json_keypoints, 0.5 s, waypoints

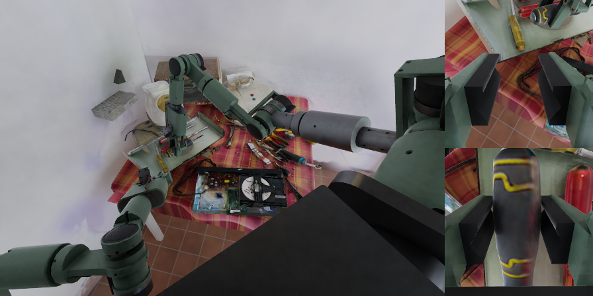R 670 -167 168, -5 21 -98, 98 18 -1, 32. L 510 -49 264, 72 -27 -64, -26 -96 11, 29. Base. Head -32 48. Camera 95 -31 804, 57 -35 -75, -53 -85 0
{"right": {"points": [675.7, -192.6, 285.0, 643.9, -171.5, 168.3, 695.3, -162.2, 167.7]}, "left": {"points": [423.0, -17.3, 340.4, 503.6, -72.7, 266.7, 516.1, -25.8, 261.3]}, "base": [0.0, 0.0, 0.000], "head": [-0.563, 0.838]}

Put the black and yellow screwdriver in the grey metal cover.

{"right": {"points": [677.3, -190.0, 264.2, 661.3, -166.1, 147.3, 681.4, -162.4, 147.1]}, "left": {"points": [422.6, -16.5, 339.9, 503.0, -73.5, 266.9, 516.1, -25.2, 261.0]}, "head": [-0.559, 0.838]}
